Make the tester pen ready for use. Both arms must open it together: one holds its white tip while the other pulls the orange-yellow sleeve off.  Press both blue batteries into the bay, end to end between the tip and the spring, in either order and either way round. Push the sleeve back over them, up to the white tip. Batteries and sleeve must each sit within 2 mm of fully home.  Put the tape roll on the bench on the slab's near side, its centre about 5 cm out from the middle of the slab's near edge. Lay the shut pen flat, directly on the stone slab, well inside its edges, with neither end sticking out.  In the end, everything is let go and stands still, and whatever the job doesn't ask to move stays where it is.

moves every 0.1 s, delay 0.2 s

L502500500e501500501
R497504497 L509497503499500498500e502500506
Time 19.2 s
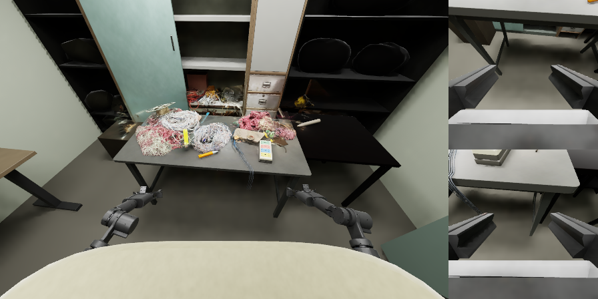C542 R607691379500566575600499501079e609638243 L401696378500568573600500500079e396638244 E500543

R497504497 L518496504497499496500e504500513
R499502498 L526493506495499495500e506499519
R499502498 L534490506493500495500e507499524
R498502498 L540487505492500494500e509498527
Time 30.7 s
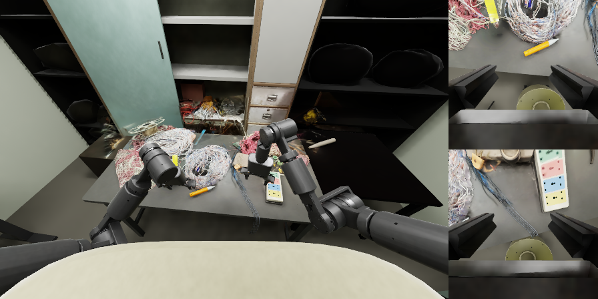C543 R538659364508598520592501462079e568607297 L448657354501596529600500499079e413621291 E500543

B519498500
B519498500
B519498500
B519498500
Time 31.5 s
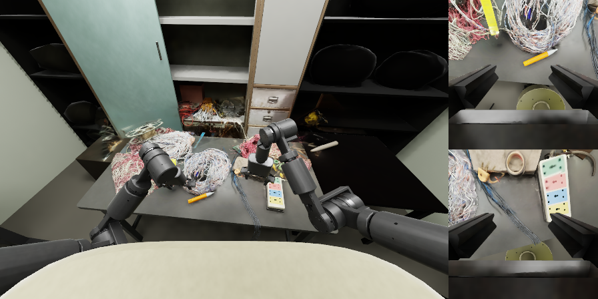C543 R541656360508598520592501461079e571605293 L452655351501596529600500498079e415619289 E500543

B520498500
B519498500
B519498500
B519498500
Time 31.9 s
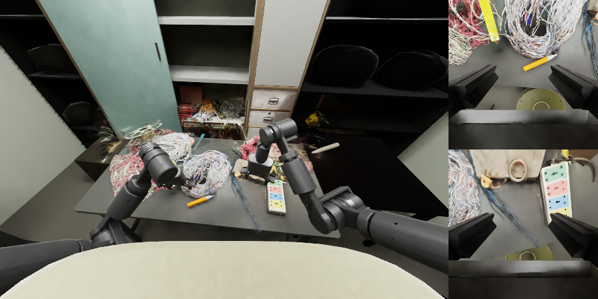C543 R540657365508598520593501463079e570605298 L450655354500596529600500500079e415620291 E500543

B519498500
B519498500
B519499500
B519499500
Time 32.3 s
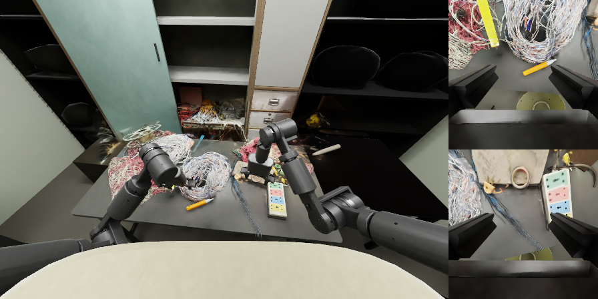C542 R540657366507598521593501463079e572605299 L451655354500596529600500501079e416619291 E500543

B519499500
B520498500
B520498500
B520498500
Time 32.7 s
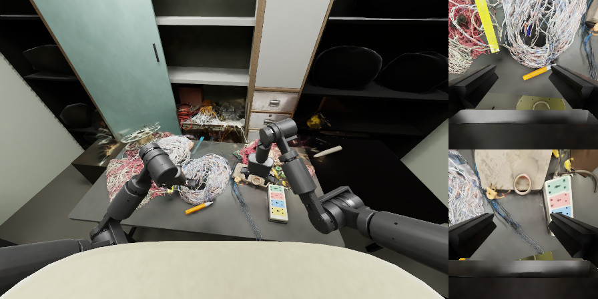C543 R539659362508598520592501462079e569607294 L449657351501596529600500499079e413622289 E500543

B519498500
B519498500
B519498500
B519499500
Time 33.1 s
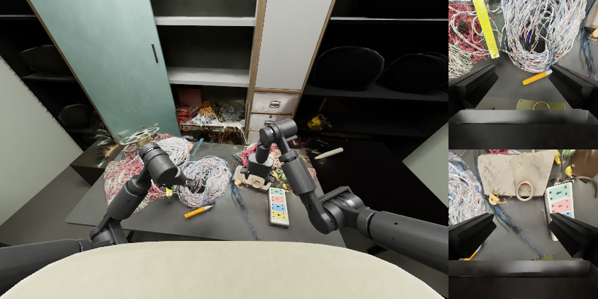C543 R539660362508598520592501462079e570609295 L450659351501596529600500499079e414623289 E500543

B519499500
B519499500
B519498500
B519498500
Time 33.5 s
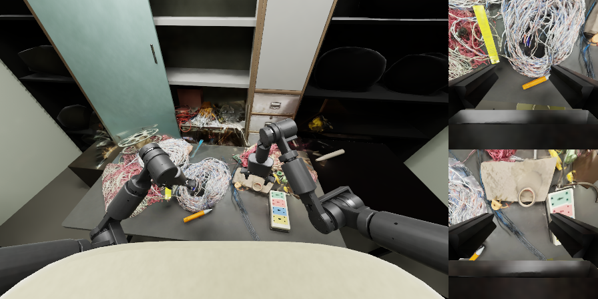C542 R543662366508598520593501462079e574610299 L454660355500596529600500500079e418625292 E500543

B520498500
B520498500
B520498500
B519498500
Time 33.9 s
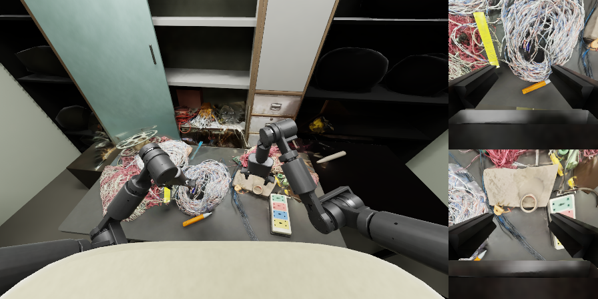C543 R539660362508598520593501462079e570608295 L450658351500596529600500500079e414622288 E500543

B519499500
B519499500
B519499500
B514499500
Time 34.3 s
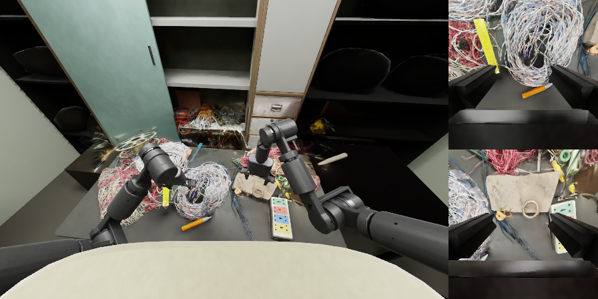C543 R537662363508598520592501462079e567610296 L447660353501596529600500499079e411624290 E500543

B509499500
B505499500
hold
hold
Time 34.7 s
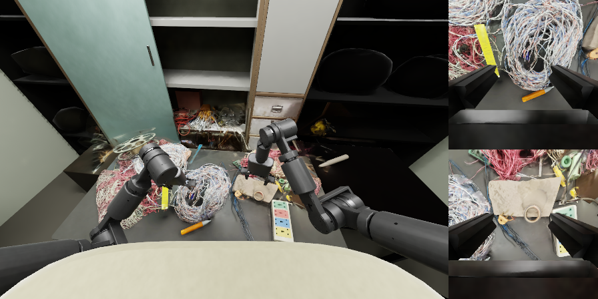C544 R541659361508598520592501462079e571607293 L451658350501596529600500499079e416622287 E500543

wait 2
L500501500499499500500e502499501
L501502499499497500500e502500500
L501504497499494498500e501502498
L501506495499491497500e501503496
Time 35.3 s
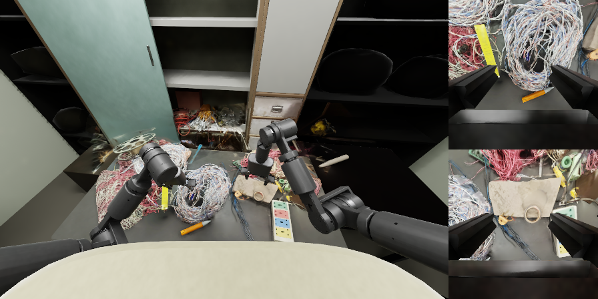C544 R541659361508598520592501462079e571607293 L451658350500596529600499501079e416622287 E500543

L501508494498489497500e502504495
L501510493497487497500e502504494
L501512491497484496500e502505493
L502513490497482495500e502506491
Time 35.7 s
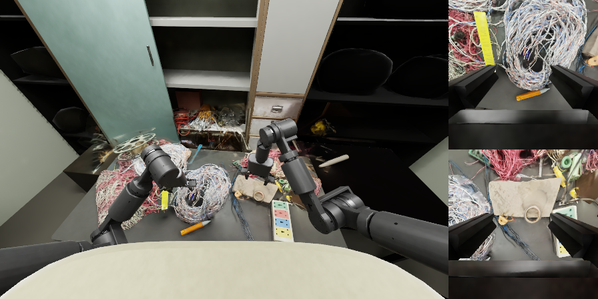C544 R541659361508598520592501462079e571607293 L452661347500596526598495518079e416623285 E500543

L502514489497481495500e502507490
L502515488497480495500e503507490
L502516487496478495500e503507489
L502516486496477495500e503507489
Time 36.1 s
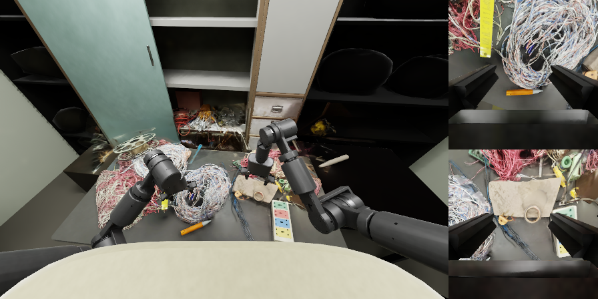C544 R541659361508598520592501462079e571607293 L453666343500597522588489546079e417626282 E500543

L502517485496476495500e503507488
L502517484496476495500e503507488
L502517484496475496500e504506488
L502517483495475497500e504506489
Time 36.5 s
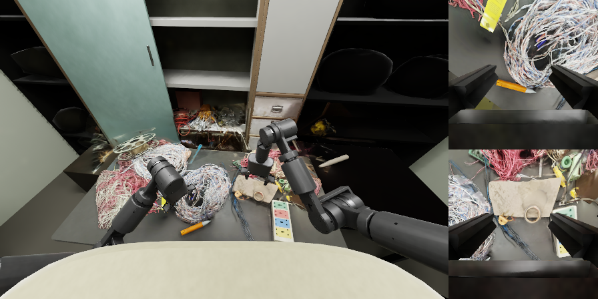C544 R541659361508598520592501462079e571607293 L453673337501599517565487575079e419628277 E500543

L503517483495475497500e504506488
L502516483496475497500e503506487
L502515483496475497500e503506487
L502515483496476497500e503505488
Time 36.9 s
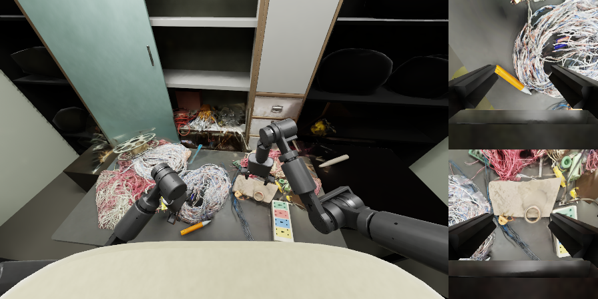C544 R541659361508598520592501462079e571607293 L454680330500599511530490595079e420631272 E500543

L502514484496478498500e503505488
L502513485496479499500e504504489
L502512486497480499500e503504490
L502511486497481499500e502504490
